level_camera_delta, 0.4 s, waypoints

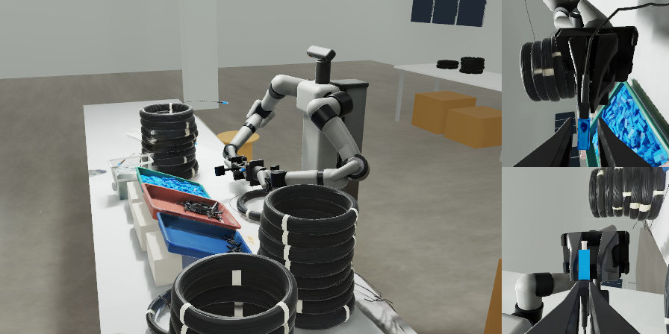R -28 685 1856, 26 -29 -92, 14 96 -26, 7. L -23 678 1825, -54 15 83, 2 99 -17, 21. Camera 844, 0 34 94, 100 0 0

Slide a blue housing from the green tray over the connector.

R480520511521501533493 L549486453486478457501
